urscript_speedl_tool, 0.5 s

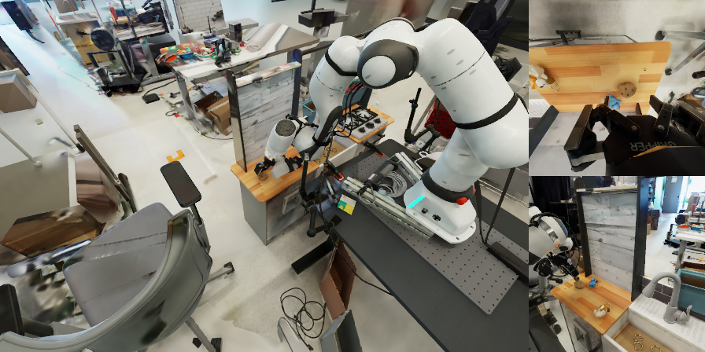R 13 806 740, -18 94 28, -82 1 -57, 89. Camera 884, 0 75 66, 100 0 0

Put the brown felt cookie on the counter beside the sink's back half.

speedl(in_tool([-0.001, 0.000, 0.000, 0.00, 0.00, 0.00]), a=5)
rq_move(0)
